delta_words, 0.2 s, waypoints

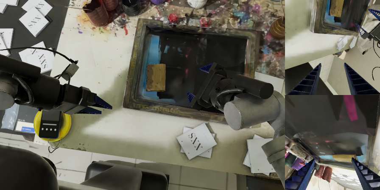R 122 773 202, -27 85 44, -49 28 -83, 87. L -168 690 100, 69 71 -9, 72 -68 16, 56. Camera 875, -7 98 20, 100 7 0

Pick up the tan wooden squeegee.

R left 23 down 6 away 19 tipnear 10 cw 10 tipleft 3 close 1 L right 1 tipaway 0 close 1
